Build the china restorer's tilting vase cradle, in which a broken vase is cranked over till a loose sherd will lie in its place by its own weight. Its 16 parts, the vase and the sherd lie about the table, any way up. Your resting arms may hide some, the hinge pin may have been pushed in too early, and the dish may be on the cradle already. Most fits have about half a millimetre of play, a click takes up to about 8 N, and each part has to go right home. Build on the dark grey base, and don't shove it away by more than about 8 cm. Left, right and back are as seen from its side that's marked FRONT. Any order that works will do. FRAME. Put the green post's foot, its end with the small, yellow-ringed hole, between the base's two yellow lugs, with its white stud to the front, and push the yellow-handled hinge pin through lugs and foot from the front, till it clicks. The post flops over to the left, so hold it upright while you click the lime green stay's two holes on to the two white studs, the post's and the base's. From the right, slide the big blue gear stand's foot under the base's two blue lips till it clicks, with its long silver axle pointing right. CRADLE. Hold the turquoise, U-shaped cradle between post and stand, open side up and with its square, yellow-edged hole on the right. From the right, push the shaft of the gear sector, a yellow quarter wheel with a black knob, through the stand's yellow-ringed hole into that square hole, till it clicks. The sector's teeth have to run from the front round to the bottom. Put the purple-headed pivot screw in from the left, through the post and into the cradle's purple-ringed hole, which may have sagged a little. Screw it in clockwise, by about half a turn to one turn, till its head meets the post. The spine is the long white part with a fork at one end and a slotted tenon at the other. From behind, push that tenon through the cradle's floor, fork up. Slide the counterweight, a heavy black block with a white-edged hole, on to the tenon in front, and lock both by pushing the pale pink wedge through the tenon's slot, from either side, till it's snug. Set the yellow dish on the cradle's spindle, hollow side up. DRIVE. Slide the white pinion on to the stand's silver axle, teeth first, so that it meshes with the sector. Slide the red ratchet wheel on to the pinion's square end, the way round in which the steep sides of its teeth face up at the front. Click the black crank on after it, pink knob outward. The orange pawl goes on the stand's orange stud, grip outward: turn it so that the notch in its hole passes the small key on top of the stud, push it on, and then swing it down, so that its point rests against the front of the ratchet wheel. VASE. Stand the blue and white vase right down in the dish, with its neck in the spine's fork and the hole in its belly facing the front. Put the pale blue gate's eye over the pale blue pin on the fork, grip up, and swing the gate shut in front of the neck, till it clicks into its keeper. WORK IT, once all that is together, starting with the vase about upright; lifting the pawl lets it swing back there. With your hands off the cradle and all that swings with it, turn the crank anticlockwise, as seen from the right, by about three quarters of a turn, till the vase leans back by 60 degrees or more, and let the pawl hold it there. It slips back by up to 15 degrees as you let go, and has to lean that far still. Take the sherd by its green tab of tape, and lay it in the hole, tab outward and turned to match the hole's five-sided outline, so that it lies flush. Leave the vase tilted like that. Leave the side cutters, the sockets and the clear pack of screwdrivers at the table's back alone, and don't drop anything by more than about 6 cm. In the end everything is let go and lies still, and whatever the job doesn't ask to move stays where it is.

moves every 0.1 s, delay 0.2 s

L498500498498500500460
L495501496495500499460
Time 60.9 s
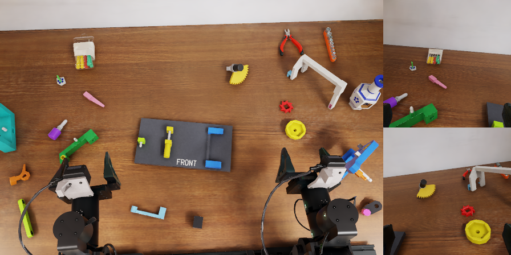C569 R569684307494516599599515504095 L441682302488512598599495513094

L494497495495500499465
L497488494497502499483
L502480495498503499492
L505477496498504499500
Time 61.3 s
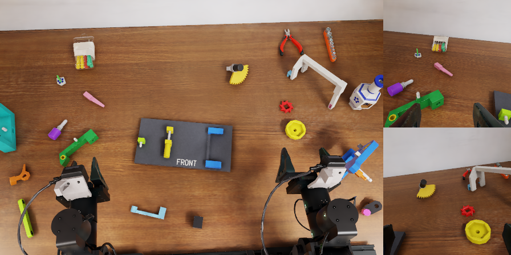C569 R569684307494516599599515504095 L438687301485522596598495517042

L513468501495507498500
L520459505492509498500
L531449516490512499500
L537445525491512501500
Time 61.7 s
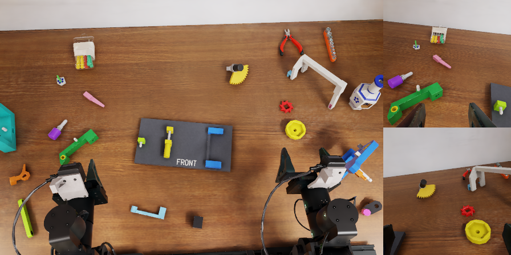C569 R569684307494516599599515504095 L440684300489532594599493514038

L534455528492508502500
L529466527494505503500
L526473525495503503500
L514477518
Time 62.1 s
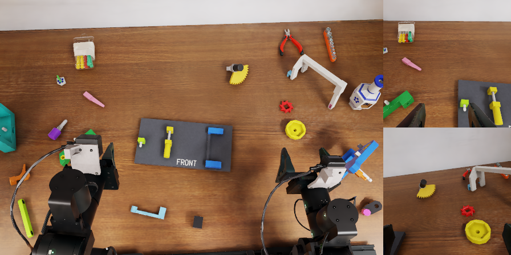C569 R569684307494516599599515504095 L454672308506546589600495495038

L516485517497501501500
L522493518494503502500
L527492520494505502500
L522506518490504501500
